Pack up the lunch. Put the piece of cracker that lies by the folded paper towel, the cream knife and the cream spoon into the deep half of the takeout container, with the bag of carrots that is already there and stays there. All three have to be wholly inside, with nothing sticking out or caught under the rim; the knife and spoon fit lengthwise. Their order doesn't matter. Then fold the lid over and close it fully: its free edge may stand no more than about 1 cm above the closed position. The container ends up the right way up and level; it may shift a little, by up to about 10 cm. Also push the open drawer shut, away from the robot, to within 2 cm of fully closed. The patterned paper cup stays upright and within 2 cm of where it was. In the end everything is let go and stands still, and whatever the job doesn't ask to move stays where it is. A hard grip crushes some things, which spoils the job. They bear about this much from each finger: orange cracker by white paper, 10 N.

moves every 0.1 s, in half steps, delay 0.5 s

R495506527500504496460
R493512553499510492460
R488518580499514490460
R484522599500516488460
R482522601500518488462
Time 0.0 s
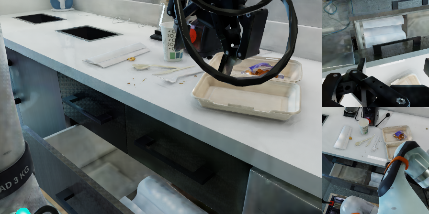C528 R511541353487597519441477577089e412440300

R484522601500518486472
R486524598500520486482
R486524600500520488492
R486526600500520488500
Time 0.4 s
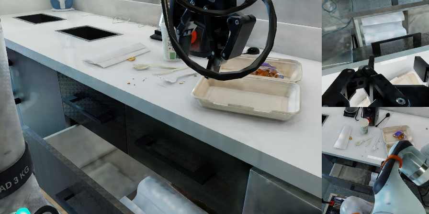C528 R511542359490598518442480579059e412440301

R486526600500520488500
R488528600500520488500
R487528602501520490500
R487530602501520490500
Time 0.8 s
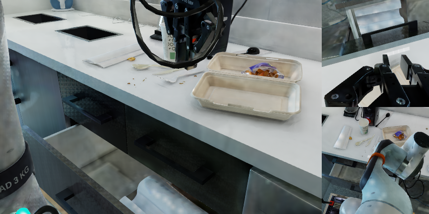C528 R508546374499598518448484584025e414439302

R489530604501520490500
R489528606499520490500
R491526608499518490500
R494524610499518490500
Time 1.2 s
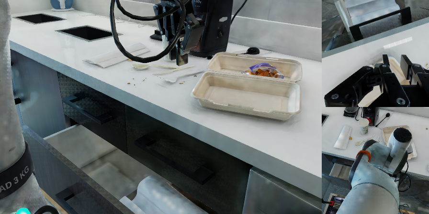C528 R506549388508598517454488588025e417437307

R499526607499518490500
R503526604499520490500
R503528606499520490500
R504528608499520490500
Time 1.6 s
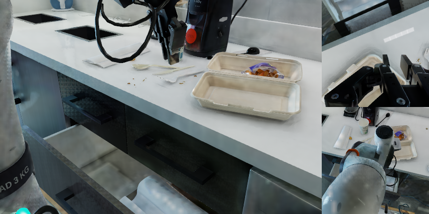C528 R503553401516597516461491592025e421434316

R502528611501518490500
R500528613501518490500
R498528613501518490500
R496528613501520492500
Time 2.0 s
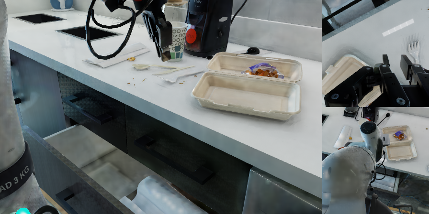C528 R500556417524596513470495595025e427432328

R496526613501520492500
R500524609501520494500
R501524601499520494500
R501522589500518496500
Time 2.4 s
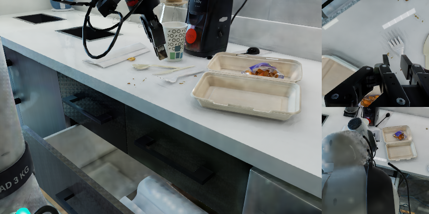C528 R498559429532594510476498597025e434432338

R500520577500514496500
R498516563500512496500
R498512551500510496500
R501508542498508496500
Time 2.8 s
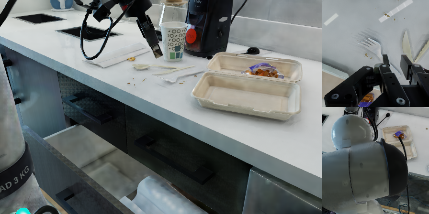C528 R496563443539592508484499599025e446434347

R504506536498506496500
R506504531500506496500
R506504530500506496500
R505504528500506496500
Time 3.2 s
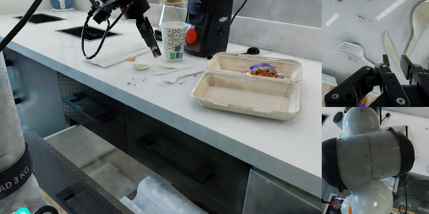C528 R495566453541591505490499600025e457438354

R505504526500506496500
R507502521500506496500
R508502515498504496500
R509500511
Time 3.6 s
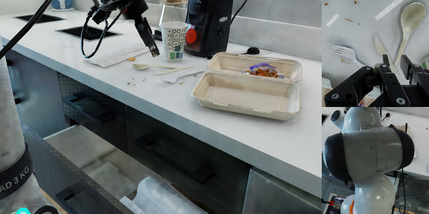C528 R495566457542591504492499600025e460440357

R509498509
R509498509
R509498507
R505498507
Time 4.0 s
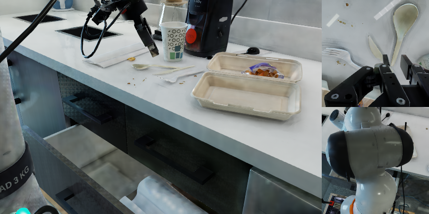C528 R494567459542591504494499600025e462441359

R503500506
hold
hold
hold
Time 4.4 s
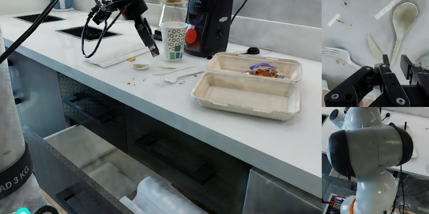C528 R495567460543590503494500600025e462441360

hold
hold
R509508505502498500500
R515514510
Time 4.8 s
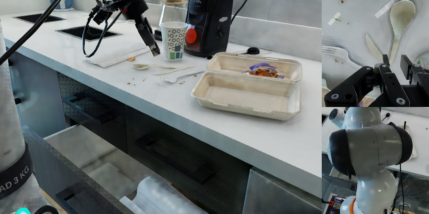C528 R495567461544590502495500600025e463442361

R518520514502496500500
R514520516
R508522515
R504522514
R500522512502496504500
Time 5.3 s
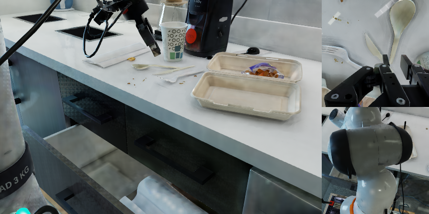C528 R496567461544590502495500600025e463442361

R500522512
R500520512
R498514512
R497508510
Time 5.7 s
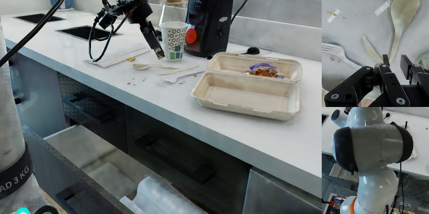C528 R499570461545589502494501600025e465444363

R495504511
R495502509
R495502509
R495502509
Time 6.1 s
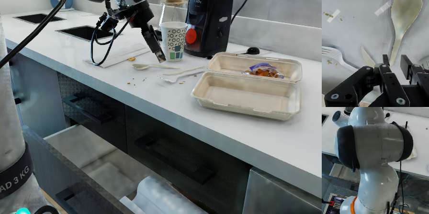C528 R500573462545589502493502600025e467445364

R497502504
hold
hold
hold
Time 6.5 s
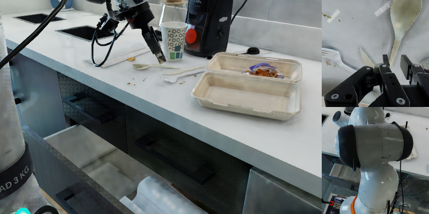C528 R500573462544590502493501600025e468446365

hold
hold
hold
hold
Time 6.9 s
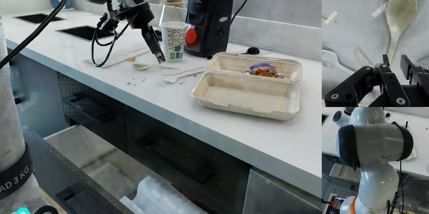C528 R499573463544590504492500600025e468446365

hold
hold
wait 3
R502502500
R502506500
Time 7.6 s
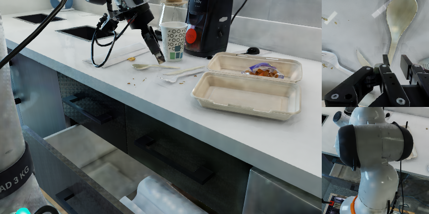C528 R499574463543590504492500600025e468446365

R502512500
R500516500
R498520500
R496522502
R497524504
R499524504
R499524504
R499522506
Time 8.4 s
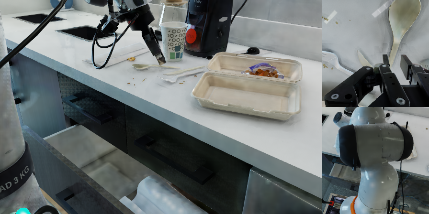C528 R500575463544590504492500600025e468446365

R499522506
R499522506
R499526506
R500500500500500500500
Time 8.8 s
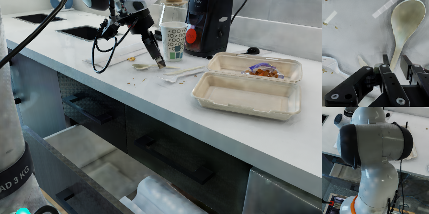C528 R499578462544590504492500600025e469447366

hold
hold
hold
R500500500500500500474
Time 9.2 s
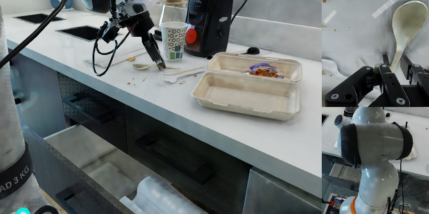C528 R500579462545589504492499600025e469448366

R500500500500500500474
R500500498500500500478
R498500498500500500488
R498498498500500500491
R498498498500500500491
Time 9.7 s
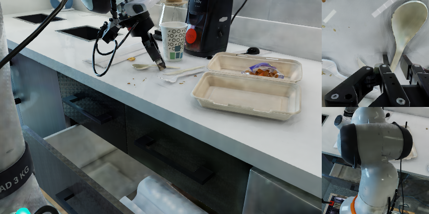C528 R500578462545589504491499600024e469448366

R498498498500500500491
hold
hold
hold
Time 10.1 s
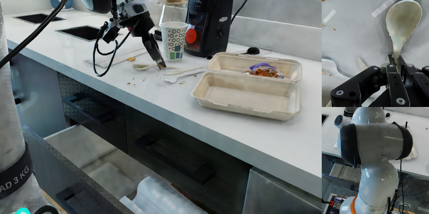C528 R500578462545589505492499600009e469447366

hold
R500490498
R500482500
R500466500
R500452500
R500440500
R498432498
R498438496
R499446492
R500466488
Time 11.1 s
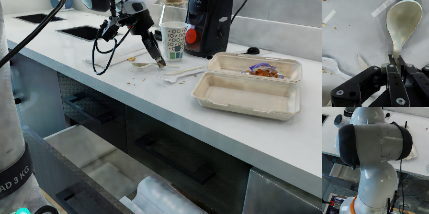C528 R500576463545589505493498600008e467446365

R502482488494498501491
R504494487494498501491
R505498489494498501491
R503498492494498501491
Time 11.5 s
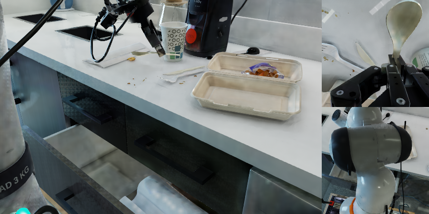C528 R499568464545589506492497600008e464443362

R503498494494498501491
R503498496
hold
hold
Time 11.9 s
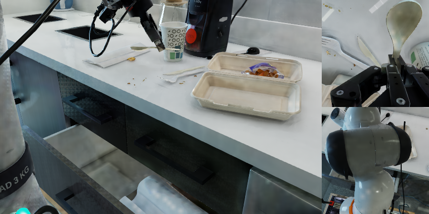C528 R499565463545589507492497600008e461441361

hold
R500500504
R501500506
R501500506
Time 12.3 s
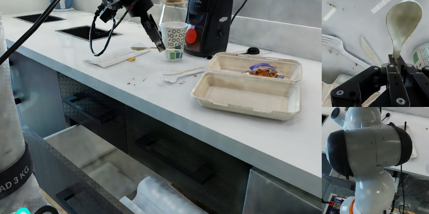C528 R499565462545589505491499600008e462441360

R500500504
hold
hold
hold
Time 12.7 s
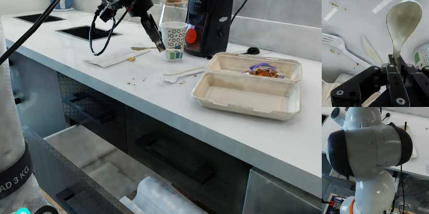C528 R499565462545589504491499600008e462441360

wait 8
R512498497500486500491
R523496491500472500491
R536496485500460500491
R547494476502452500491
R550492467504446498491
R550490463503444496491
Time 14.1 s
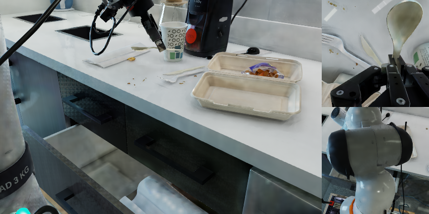C528 R500565462545589505491500600008e462441360

R545488460503444496491
R541488461503444496491
R539488461503444496491
R537488461503444496491
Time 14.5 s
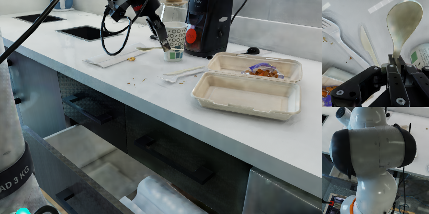C528 R505565463540591513469500595008e464441358

R535488461501444496491
R533488462502444498491
R530488464502444498491
R528490466504444498491
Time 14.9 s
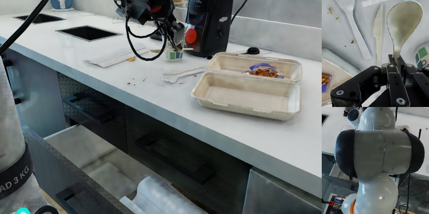C528 R512564460536590523447499585008e465440354

R528492468504444500491
R529496472504444500491
R531498476506444501491
R531500478506444501491
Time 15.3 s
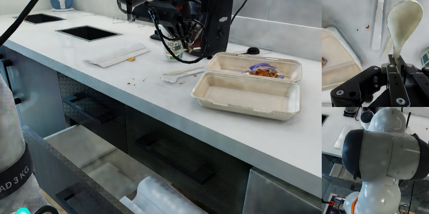C528 R520563456528590533423500564008e469440349

R532502480504446503491
R532498486504446503491
R535494492507446505491
R535492494507444505491
